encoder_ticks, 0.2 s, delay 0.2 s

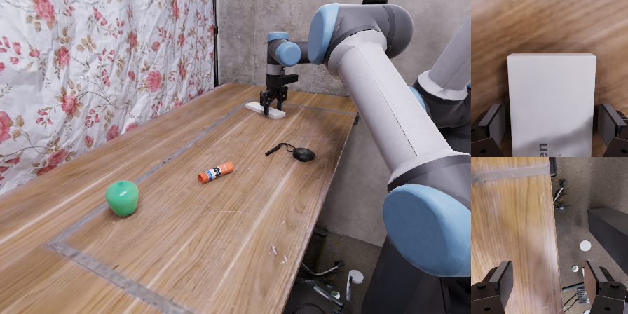R joints -234 -112 113 -91 -90 42, 302 -441 314, 0 0 -100, -99 12 0, 52. L joints -234 -26 41 -105 -90 150, 605 -377 19, 1 0 -100, 42 91 0, 67. Camera 253 705 436, 38 -78 -49, -90 -44 0
-615,774,3335,1012,1022,2529,52,-620,1747,2516,855,1026,3754,67

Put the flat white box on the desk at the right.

-615,774,3335,1012,1022,2529,52,-621,1693,2513,913,1026,3753,80
